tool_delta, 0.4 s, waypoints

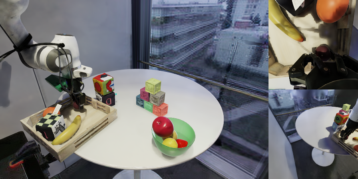R -286 454 665, -2 100 0, -72 -2 69, 53. Camera 483, 0 48 88, 100 0 0

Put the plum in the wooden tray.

R491503504502499501460
